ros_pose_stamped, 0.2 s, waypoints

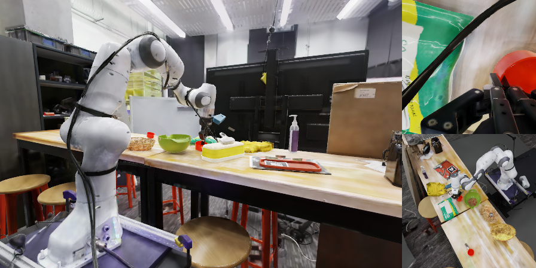R 666 -49 34, 14 16 -98, -98 -10 -16, 5. Camera -387 -553 239, 89 44 -13, 44 -90 1
pose: {position: {x: 0.6663, y: -0.0491, z: 0.0343}, orientation: {x: -0.740, y: 0.663, z: 0.001, w: 0.110}}
gripper: {position: 0.0046}

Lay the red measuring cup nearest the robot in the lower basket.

pose: {position: {x: 0.6664, y: -0.0489, z: 0.0582}, orientation: {x: -0.740, y: 0.663, z: 0.003, w: 0.109}}
gripper: {position: 0.0001}
